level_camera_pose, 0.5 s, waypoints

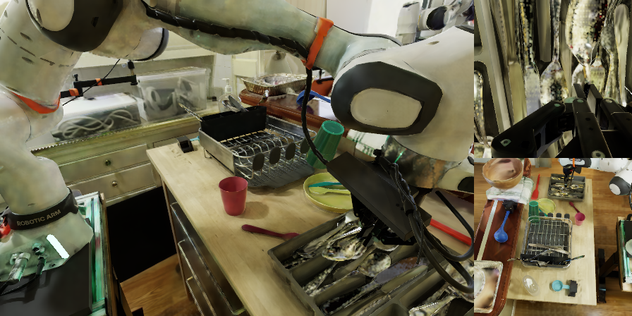R 225 347 345, -10 98 20, -40 -22 89, 7. Camera 428, -2 44 90, 100 5 0
R556587336490598520460478589007

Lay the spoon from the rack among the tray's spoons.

R555595337491598519460478589000
